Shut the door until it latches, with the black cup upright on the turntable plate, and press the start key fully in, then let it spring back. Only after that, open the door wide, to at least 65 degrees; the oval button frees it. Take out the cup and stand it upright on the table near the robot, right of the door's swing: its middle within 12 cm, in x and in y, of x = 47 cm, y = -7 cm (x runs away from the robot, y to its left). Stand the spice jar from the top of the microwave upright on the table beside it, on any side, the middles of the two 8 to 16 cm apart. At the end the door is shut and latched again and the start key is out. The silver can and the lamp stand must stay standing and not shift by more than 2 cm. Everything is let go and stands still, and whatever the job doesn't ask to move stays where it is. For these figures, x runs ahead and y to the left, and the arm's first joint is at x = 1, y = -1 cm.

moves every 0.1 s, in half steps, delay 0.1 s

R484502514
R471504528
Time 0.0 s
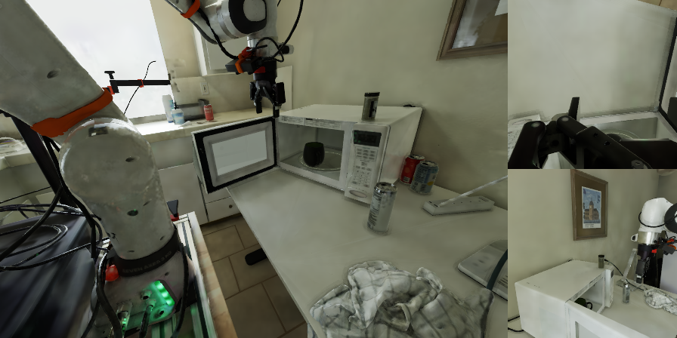C524 R512526419501600509443493582089e431436327

R436508562497504499500
R407512590497506499500
R383514614497508499500
R371514628497508499500
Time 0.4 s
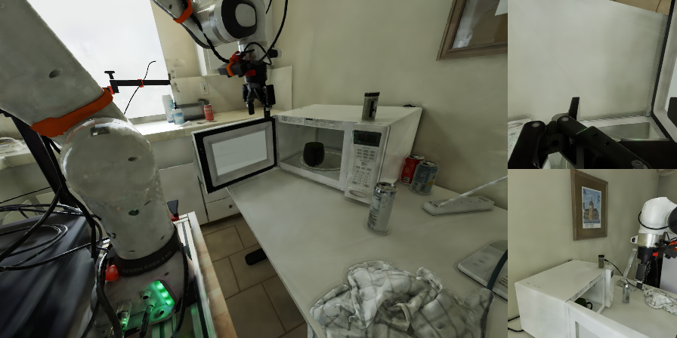C524 R501528429501600507443495582089e431436329

R370512635496510500500
R373512638496510500500
R378514638496510500500
R381514639496510500500
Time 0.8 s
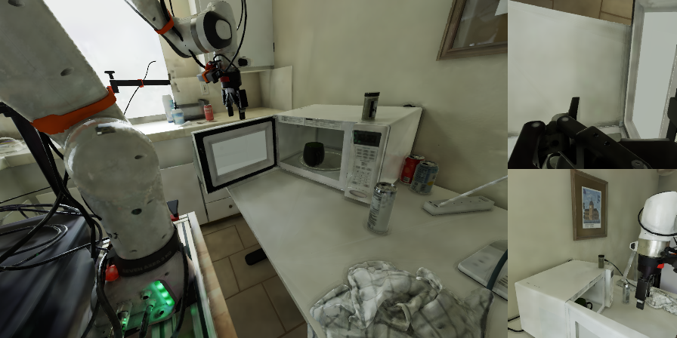C524 R481530445502600505445497584089e433436334

R382516643496510500500
R381516646496510500500
R393518642496508500500
R404518638495508502500
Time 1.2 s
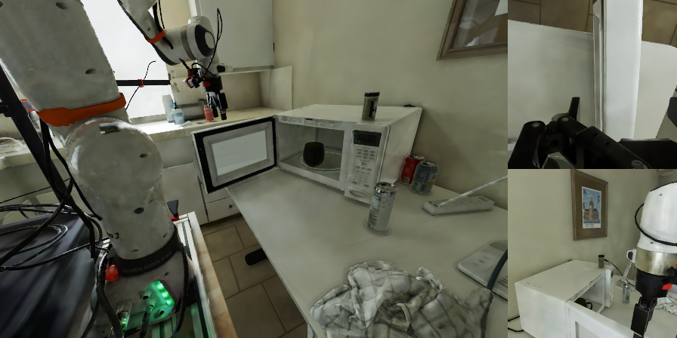C524 R462532464504600504448499585089e441437345

R436538606495506504500
R461556579495506504500
R493570538495506502500
R509572509496504502500
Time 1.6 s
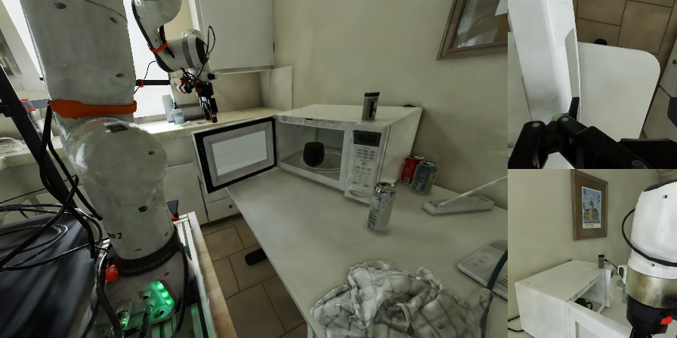C524 R450539478503600502449500586089e451442359

R522548481
R532526459503502497500
R547508420505498491500
R559496382506492489500
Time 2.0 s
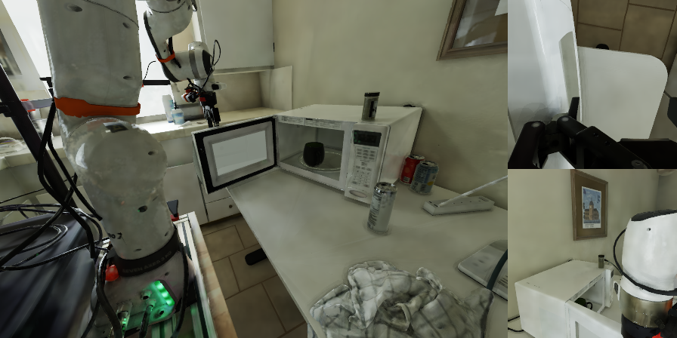C524 R452547477501600501450500586089e453443361

R579490344508490488500
R595488321509490485500
R615488317510492482500
R625488319510492482500
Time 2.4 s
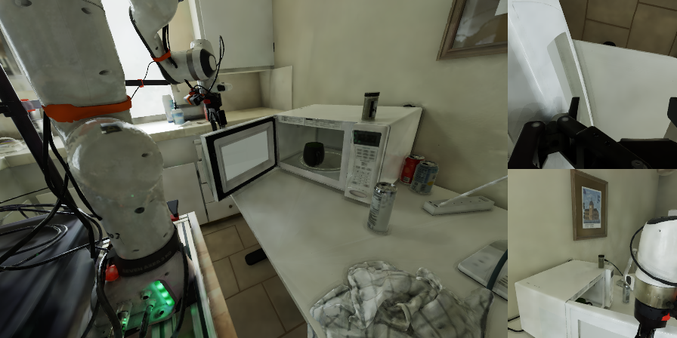C524 R464547458504600504445499583089e442438346

R635488332510492482500
R640490347510490484500
R647492368509490487500
R652494385510490489500
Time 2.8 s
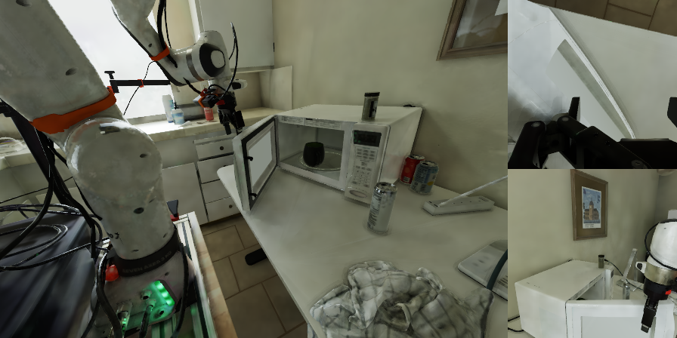C524 R483547439510599507442500581089e432436333

R659494409509490491500
R663496424509488491500
R669496446507488492500
R674500463507488490500
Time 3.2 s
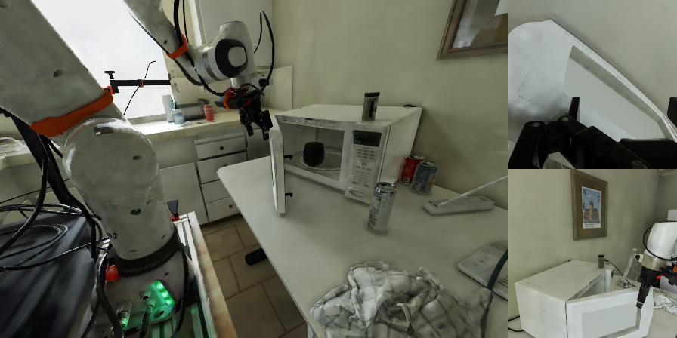C524 R507546425514598512439499579089e432436329

R679502488505488491500
R687504506503486492500
R686504528503486492500
R687506541503488492500
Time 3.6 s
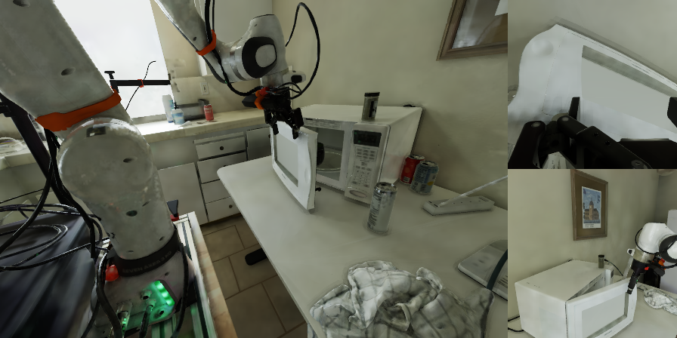C524 R535545421518597517435498576089e443436335

R661506546501490493500
R634506545500490496500
R607506544498492496500
R591502542498494496500
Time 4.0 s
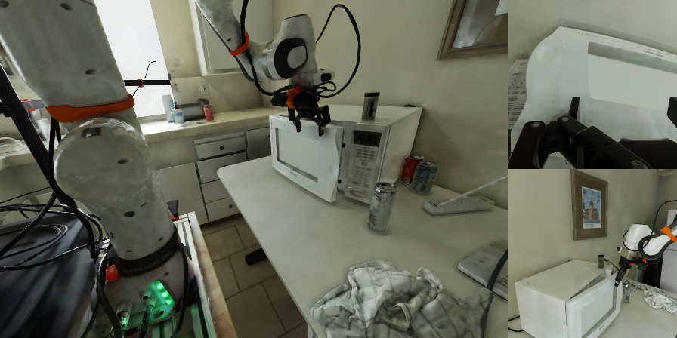C524 R553546425519596519433499574089e456438342

R580500541
R573500540
R566500534
R563498533
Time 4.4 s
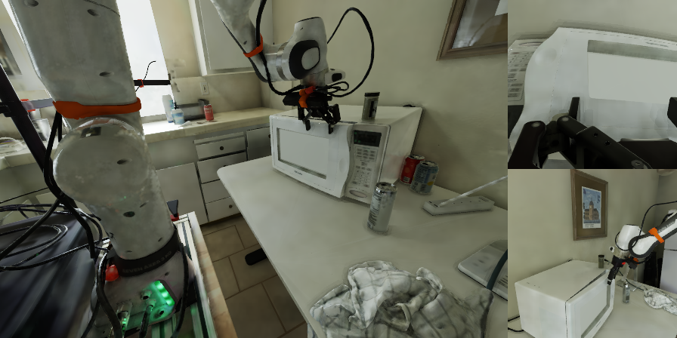C524 R562547431519596519432499573089e465441347

R557496529
R552496527
R545496522
R539496518
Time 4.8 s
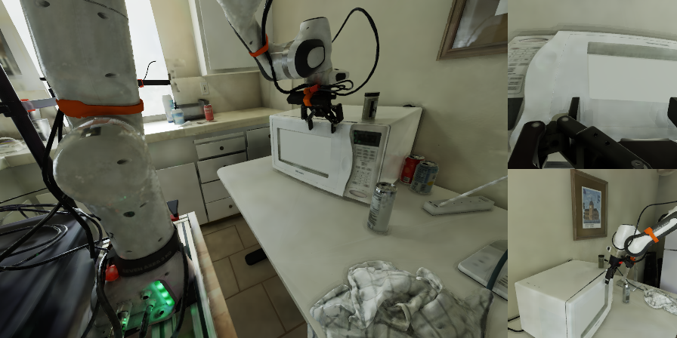C524 R565547432518597519432499573089e468442348

R533496514
R530496513
R526496508
R521494508
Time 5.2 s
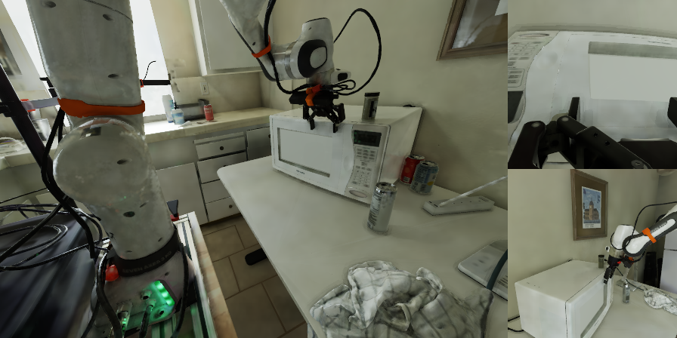C524 R566547433518597518431499573089e469443349

R521494508
R521494508
R521494508
R521494508
R521494508
R521494508
R521494508
R521494508
R521494508
R513494490
R506494473
R504510446505500496500
R502524418506500495500
R515554408506502495500
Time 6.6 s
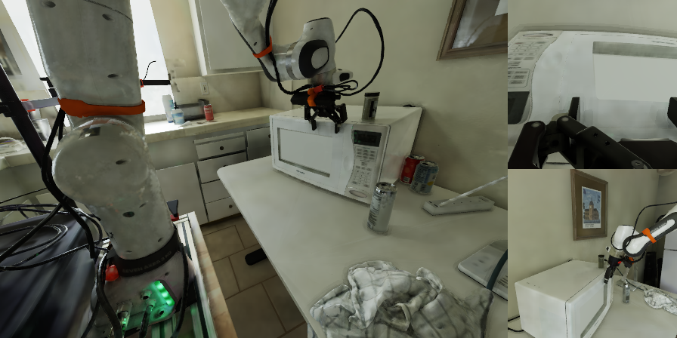C524 R568548431519596519431500573089e470443349

R524574406509502496500
R527592413508502499500
R533604422509502500500
R539608426509502500500
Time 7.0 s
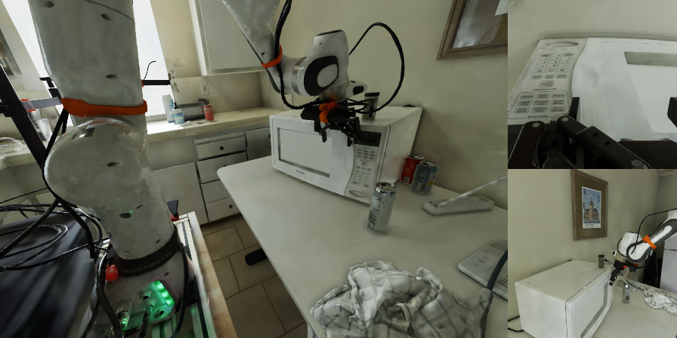C524 R575558419522595522432500573089e473444347

R543610430509502500500
R546608431508504499500
R546606436508504499500
R546602442509502500500
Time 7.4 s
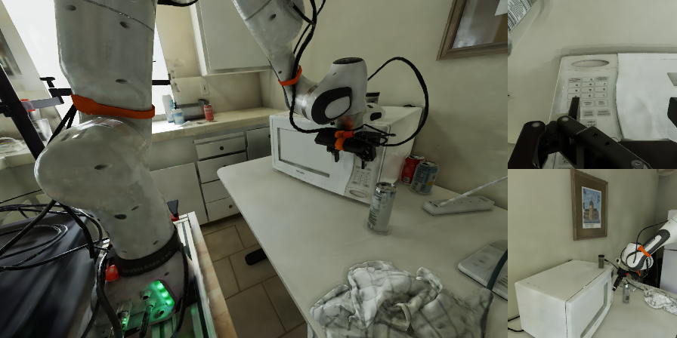C524 R584575407524594524433498574089e483450348

R548598446509502500500
R543584463509502500500
R532574479506502499500
R509572496506502504500
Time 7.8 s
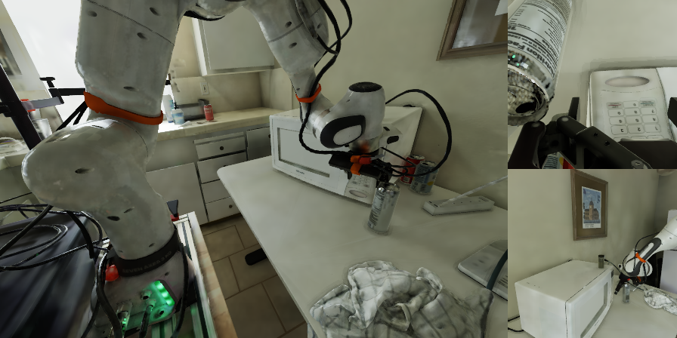C524 R594586399527593527433498574089e494457346

R488586499504502509500
R473584494501504513500
R461580487500504515500
R453578484501506517500
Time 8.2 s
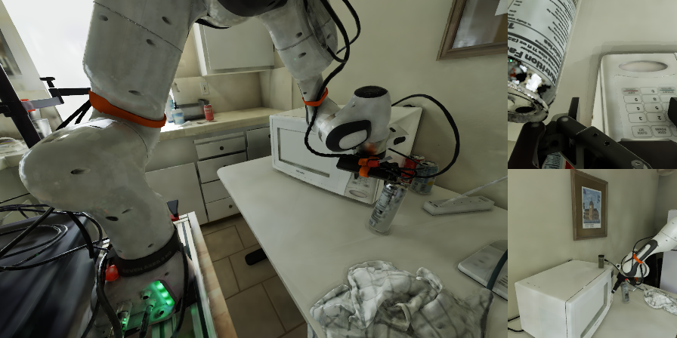C524 R600587401531591529432500573089e498460346

R453578484501508517500
R451576485501508517500
R451576485501508517500
R451576485501508517500
R451576485501508517500
R451576485501508517500
R451576485501508517500
R451576485501508517500
R451576485501508517500
R451576485501508517500
R500500500500500500500
hold
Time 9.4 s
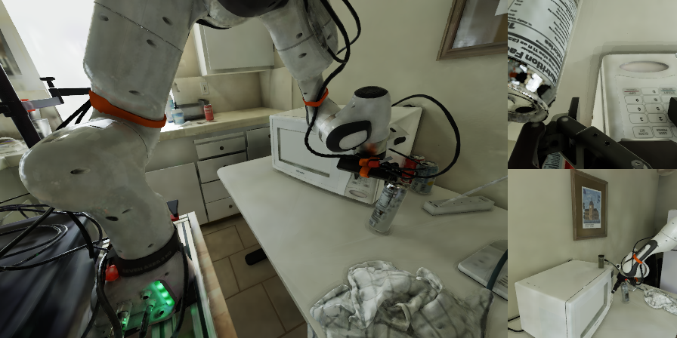C524 R600587401531591529431501572089e498461346

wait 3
R493500499
R486500498
R480498494
R473496493
R467496491
R460494489
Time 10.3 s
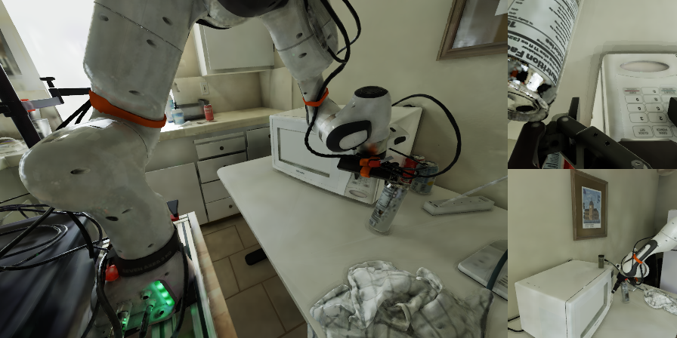C524 R600587401531591529430501572089e498461346

R453492488
R448492486
R442490484
R442486482
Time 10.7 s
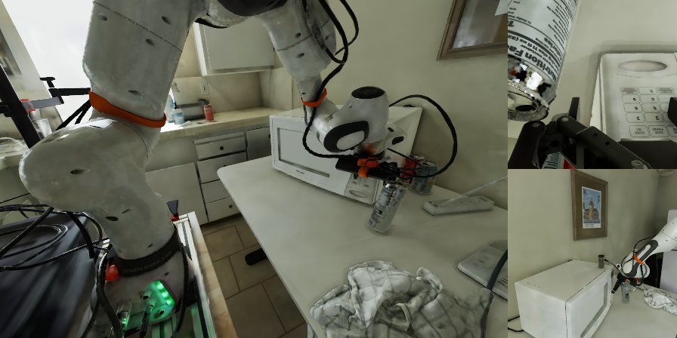C524 R599587402532590529431501572089e497460346

R442478484
R446470487
R452462491
R455458494
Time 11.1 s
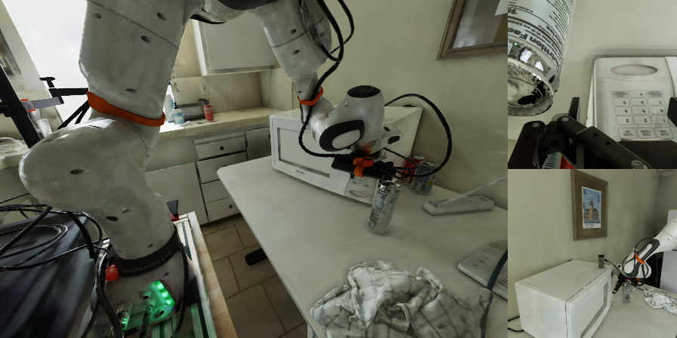C524 R596586401532590529431501572089e495458346

R458464495
R457474493
R459482492
R461486491
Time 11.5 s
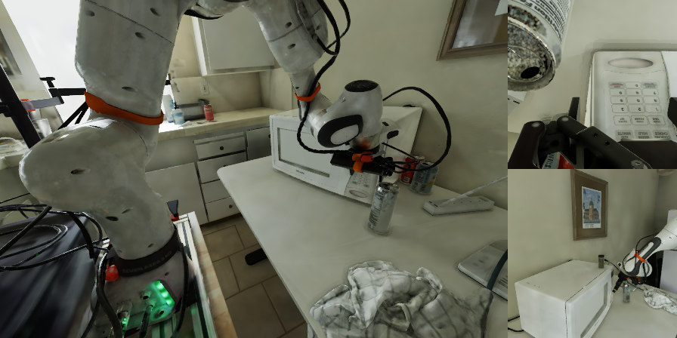C524 R595583402533590529431502572089e493456345

R461486491
R463486490
R465486491
R475488494
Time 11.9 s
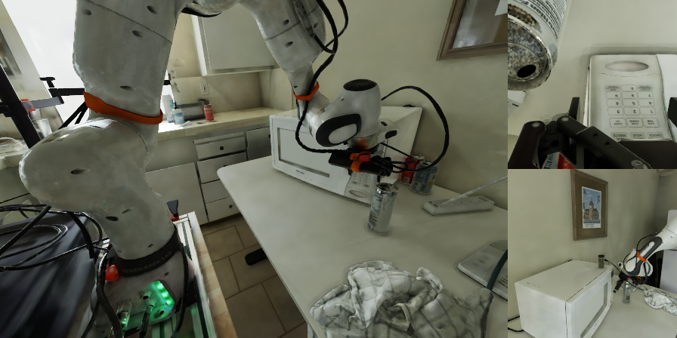C524 R593582401532590529431501572089e492455345

R485492496
R495498498
hold
R505504502
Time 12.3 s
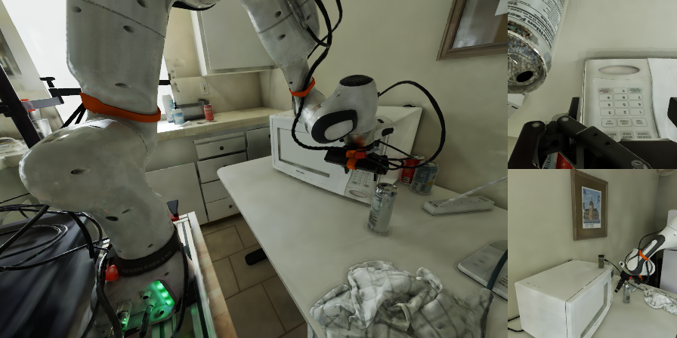C524 R590580400531591529431500573089e489453345

R505504502
R506504504
R505504502
R505504502
R506504504
R506504504
R506504504
R508504503
R508502503
R508500503
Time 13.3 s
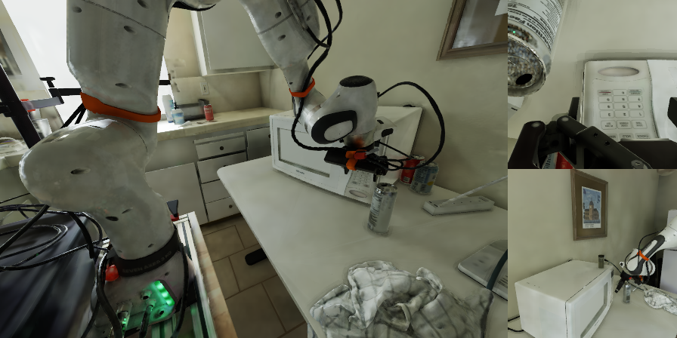C524 R590581401530591529431500573089e489453345

R505500502
hold
hold
hold
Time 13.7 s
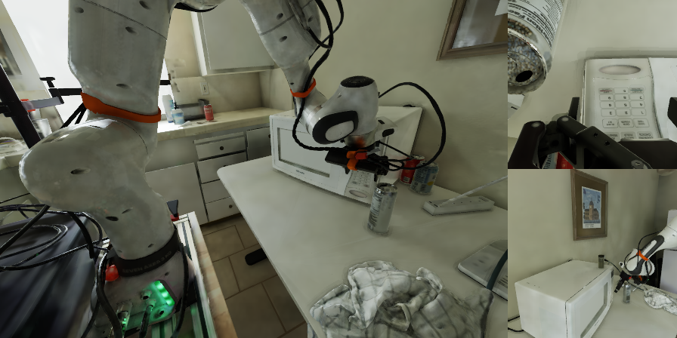C524 R591581401531591529431500573089e490453345

hold
R496506500500506489460
R494510501498512481460
R486522504497518473460
R479530503495522469466
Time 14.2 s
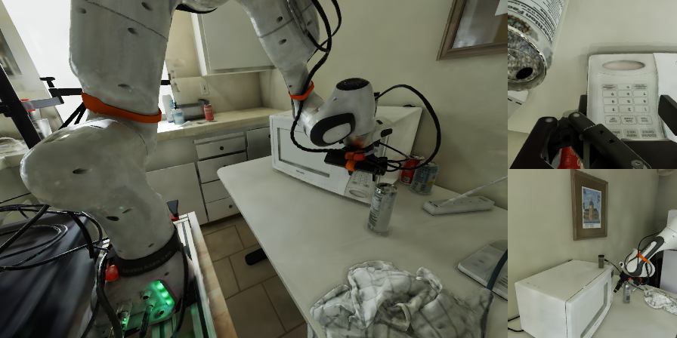C524 R592581401536589528434504575069e490454347

R479536503495520474476
R485540500497516479487
R494542496498512486500
R504542489498508490500
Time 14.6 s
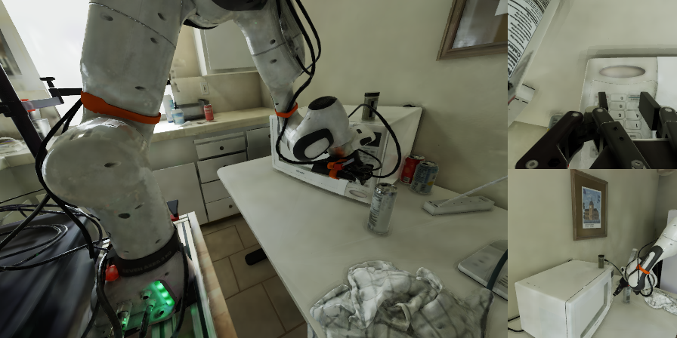C524 R589587404549584523441512580040e491458355

R508538488497506493500
R509532491498506495500
R510518498499504494500
R507508501500504496500
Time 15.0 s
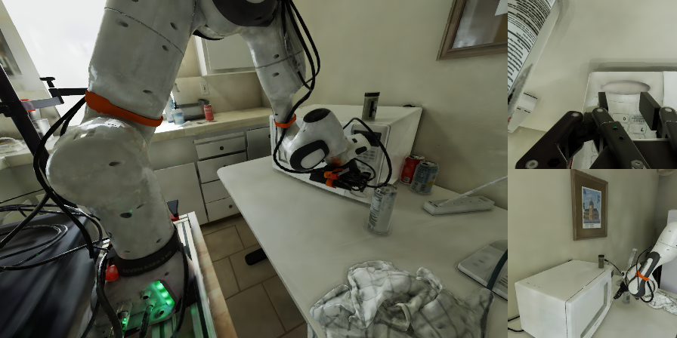C524 R589593403552583521444515581040e494462358

R506500499
R504496498
R504494498
R503496497
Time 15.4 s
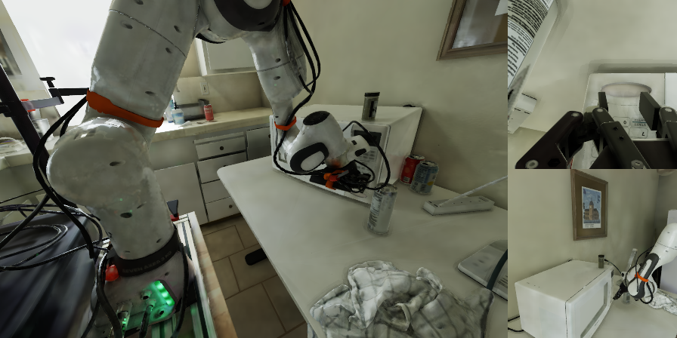C524 R590594403553582521444515582040e494463359

R501496497
hold
hold
hold
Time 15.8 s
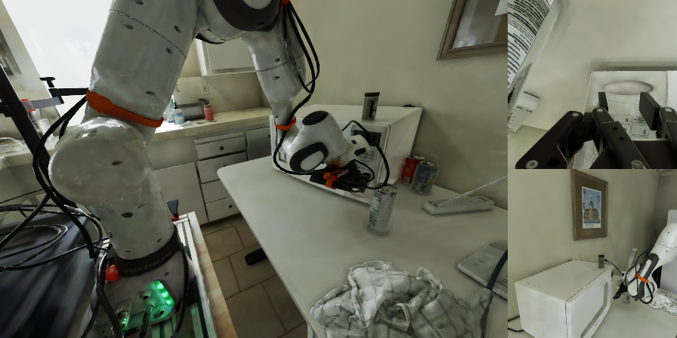C524 R590593403554582521445515582040e494463360

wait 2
R501500506
R504498514
R504498514
R506500513
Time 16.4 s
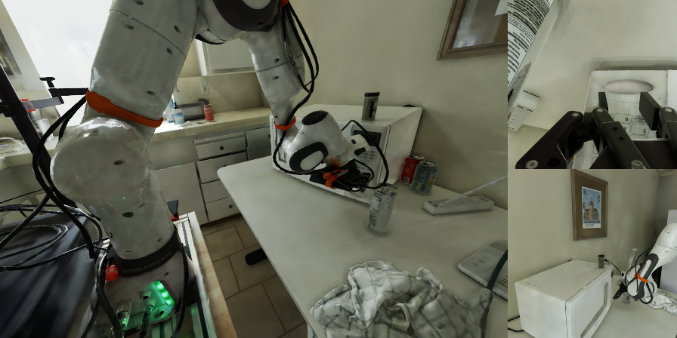C524 R590593404554582520445516582040e494463360

R503502507
R503504503
R503504503
R503504503
R503504503
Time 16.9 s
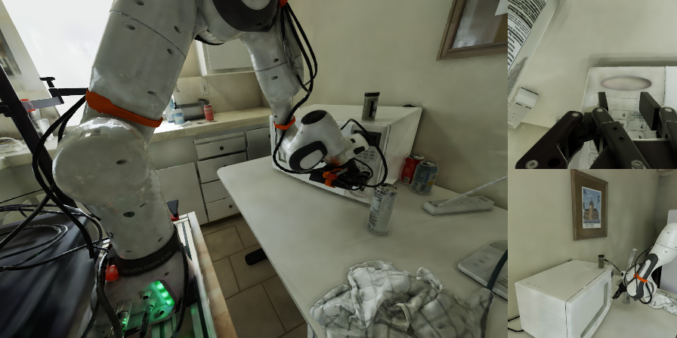C524 R590593404554581520445516582040e493463361

R501504502
hold
hold
hold
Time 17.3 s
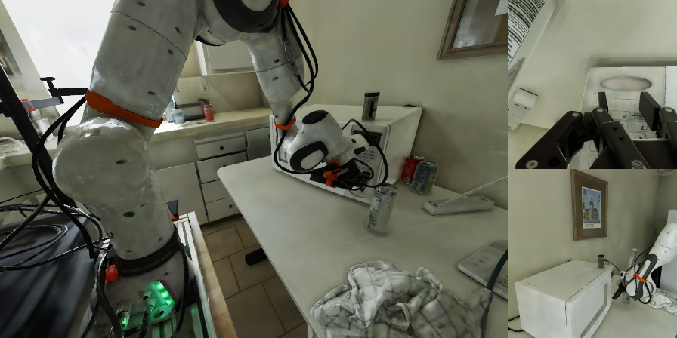C524 R591593405554582520445516582040e494463361

R504500505
R509500509
R512500512
R514500516
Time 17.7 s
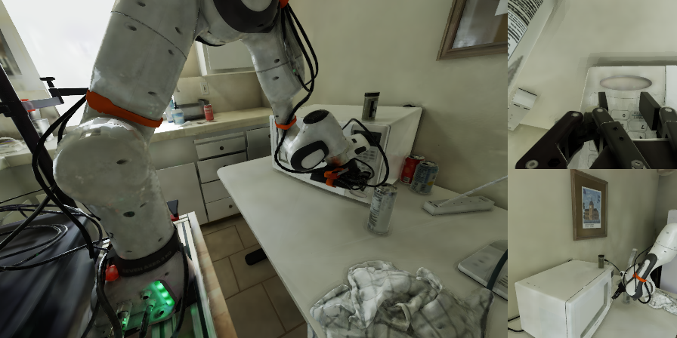C524 R591593405553582520445515582040e494463361

R509500511
R509500509
R508500507
R508500507
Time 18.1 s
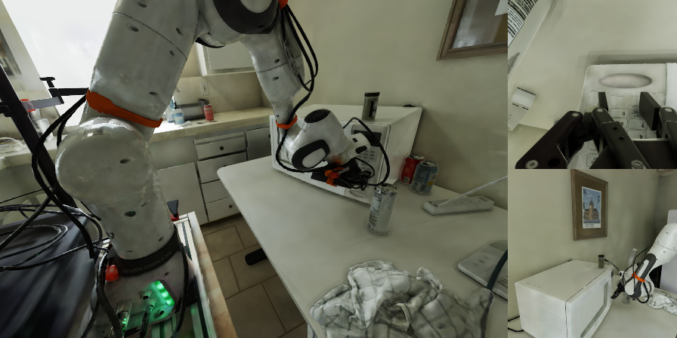C524 R592593406553582520445515582040e494464362

R508500507
R506498508
R506498508
R506498508
R506498508
R506498508
R506498508
R506498508
R506498508
R500498500
R491498491
R487504486500492496500
R480512480498484495500
R483524481496470491500
R486536482493460490500
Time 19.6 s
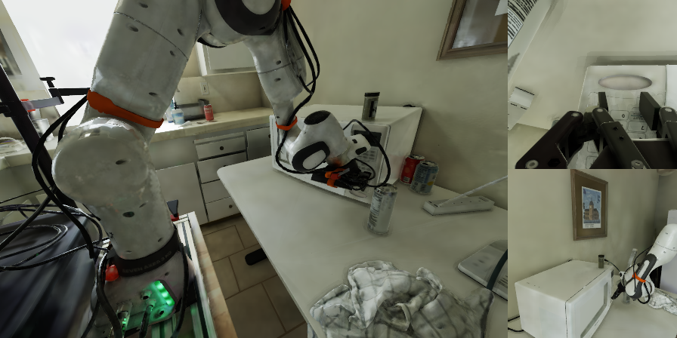C524 R592595406553582522442516580040e496465359

R489542485492452488500
R490544487492450488500
R490538492495452489500
R493532499497458488500
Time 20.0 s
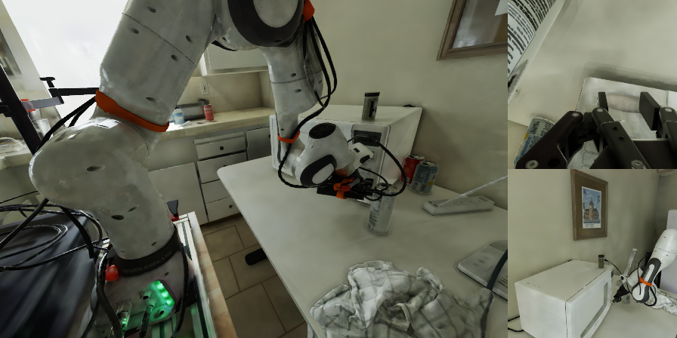C524 R592601404551581529428521566040e503469352

R495516502498470490500
R493504508501480493500
R490496511502488495500
R487490510502490495500
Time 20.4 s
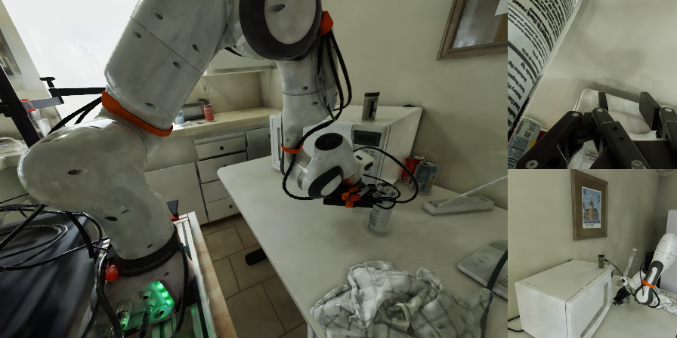C524 R592605404549580535421524557040e508473346

R487490506500492496500
R487490501501492497500
R486494498501494497500
R487496495
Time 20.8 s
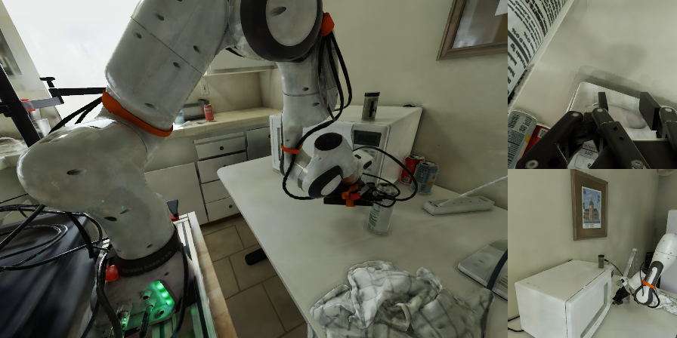C524 R592604405550579536420525555040e508474346

R488498492
R489498496
R493498499
R498496501
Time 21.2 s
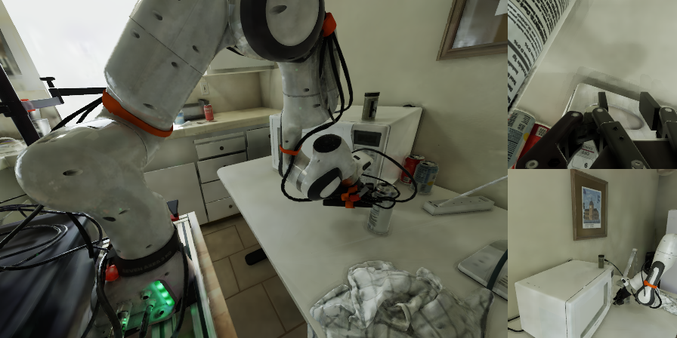C524 R591605404550578537420525554040e509474345

R500496500
R502494499
R501496497
R501496497
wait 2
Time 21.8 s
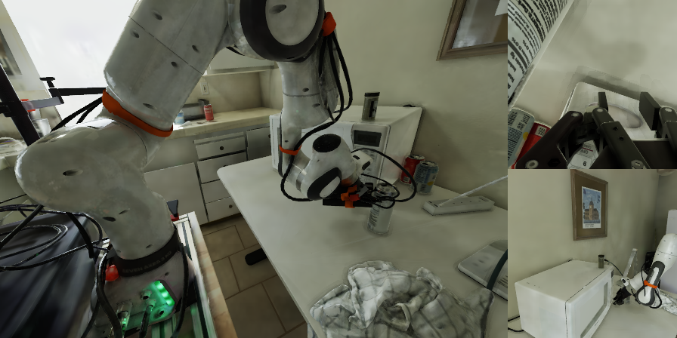C524 R591604405550578537420526554040e508474345

hold
hold
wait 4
R505500498499500503460
R509500496501500502460
